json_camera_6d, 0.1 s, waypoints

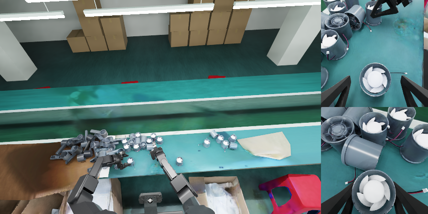R -51 379 1333, -30 1 95, 90 -33 28, 53. L -261 431 1256, 76 18 62, 38 65 -66, 78. Camera 1267, -3 -69 -72
{"right": {"position": [-0.051, 0.379, 1.333], "rotation": [-0.315, -0.945, -0.090, 0.901, -0.328, 0.283], "gripper": 0.053}, "left": {"position": [-0.261, 0.431, 1.256], "rotation": [0.524, -0.740, -0.423, 0.384, 0.648, -0.658], "gripper": 0.078}}

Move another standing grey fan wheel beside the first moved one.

{"right": {"position": [-0.041, 0.379, 1.313], "rotation": [-0.314, -0.945, -0.090, 0.900, -0.327, 0.288], "gripper": 0.041}, "left": {"position": [-0.236, 0.399, 1.239], "rotation": [0.595, -0.683, -0.424, 0.368, 0.700, -0.612], "gripper": 0.059}}
